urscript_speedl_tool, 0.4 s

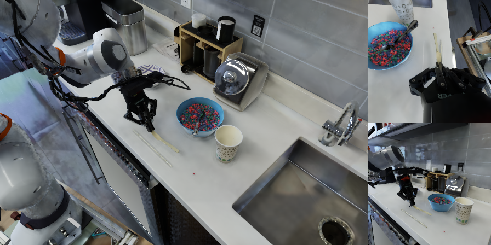R -119 681 591, 38 82 -44, -73 -3 -68, 9. Camera 741, 0 74 67, 100 0 0

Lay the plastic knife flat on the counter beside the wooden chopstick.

speedl(in_tool([-0.037, 0.003, 0.031, 0.01, 0.01, 0.00]), a=5)
rq_move(254)
